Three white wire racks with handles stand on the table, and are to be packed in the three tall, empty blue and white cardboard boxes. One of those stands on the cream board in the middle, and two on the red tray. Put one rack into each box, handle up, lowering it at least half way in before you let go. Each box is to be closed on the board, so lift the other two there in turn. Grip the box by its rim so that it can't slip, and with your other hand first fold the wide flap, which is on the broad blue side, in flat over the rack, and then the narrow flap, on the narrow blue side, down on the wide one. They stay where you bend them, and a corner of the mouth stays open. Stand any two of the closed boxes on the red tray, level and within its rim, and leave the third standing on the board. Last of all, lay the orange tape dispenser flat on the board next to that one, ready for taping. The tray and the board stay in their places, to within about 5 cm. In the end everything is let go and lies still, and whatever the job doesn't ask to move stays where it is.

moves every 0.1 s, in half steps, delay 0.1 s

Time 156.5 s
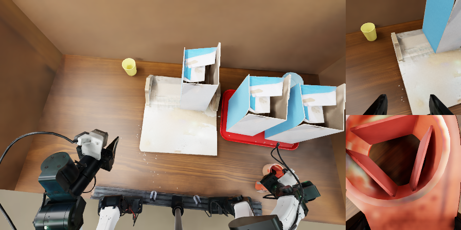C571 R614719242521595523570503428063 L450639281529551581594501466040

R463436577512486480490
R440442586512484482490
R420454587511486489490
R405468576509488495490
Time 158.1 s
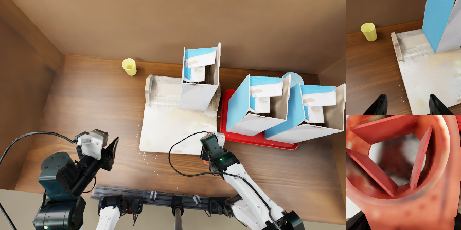C571 R545714280510595530597497477062 L450639281529551581594501466040

R400462619518486500490
R404462617518484502490
R420468601520484501490
R436474585518486502490
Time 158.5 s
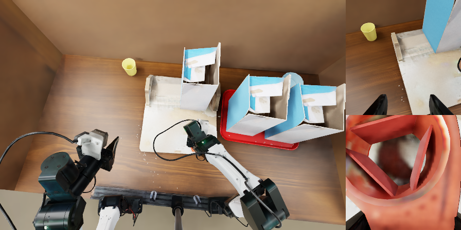C571 R530714295507595532599498485062 L450639281529551581594501466040

R455492562516490500490
R468508548516492502490
R476506537514494502490
R485506524512496499490
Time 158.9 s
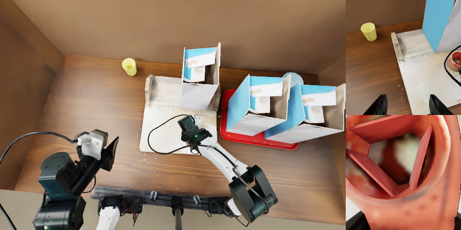C571 R524718302505593536599499489062 L450639281529551581594501466040

R490502515508496497490
R492502513508498497490
R494502513506498499490
R492502513506498499490
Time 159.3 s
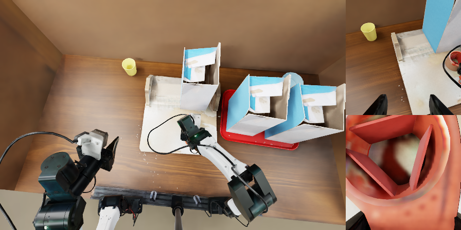C571 R523718303504593537600499490062 L450639281529551581594501466040

R492502513506498499490
R492502513506500499490
R495502509
R495502509
R495502509
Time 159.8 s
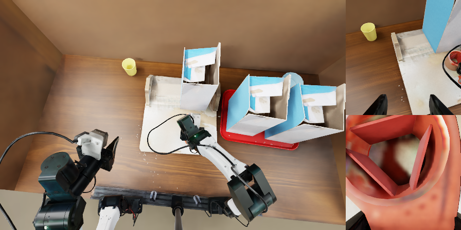C571 R523718303504593538600500491062 L450639281529551581594501466040

R495502509504500498533
R495502509504500498533
R497502506504498498526
R498496502
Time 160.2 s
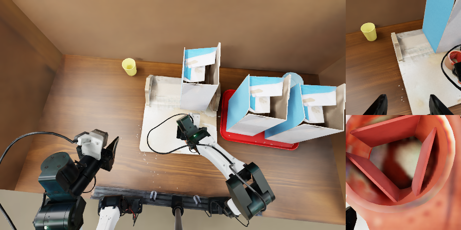C571 R523719304504592539600499491093 L450639281529551581594501466040

R498492502
R498494500
R498494500
R500480498
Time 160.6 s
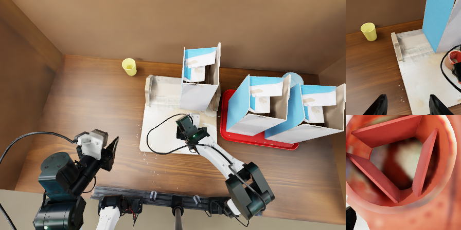C571 R523719304505592539600499491094 L450639281529551581594501466040

R499466494
R497432488
R491394489507500505500
R492380487515502508500
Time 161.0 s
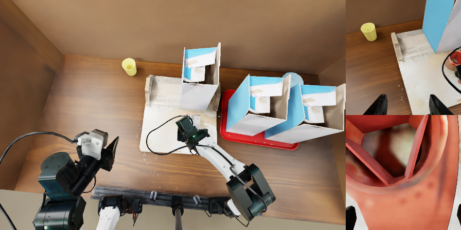C571 R524716301508593535600495492094 L450639281529551581594501466040

R501390480519502508500
R524402447523504505500
R540406420525504503500
R555414404524504501500
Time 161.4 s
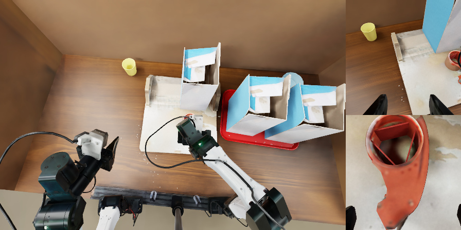C571 R525697292504589545600498494094 L450639281529551581594501466040

R555424410524506501500
R547442428520508500500
R541456442516508498500
R532474462512508499500
